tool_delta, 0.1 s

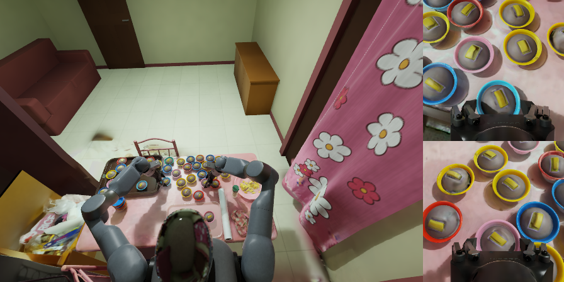R -65 1184 655, -42 91 4, 11 1 99, 70. L -361 1180 668, 32 94 12, 35 0 -94, 74. Camera 1206, -1 74 67, 100 2 0

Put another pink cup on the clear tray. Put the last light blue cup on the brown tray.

R511501477500500500497 L508499477500500500498
